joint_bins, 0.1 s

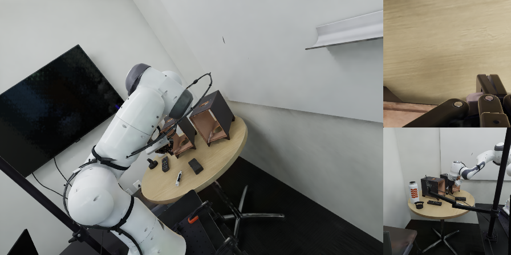R joints 5 69 73 -119 -93 127 50, 600 -172 100, 28 -7 -96, 26 97 0, 4. Camera -583 -255 579, 94 -8 -34, -26 -80 -54

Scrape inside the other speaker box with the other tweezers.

128 128 128 128 129 128 127 0
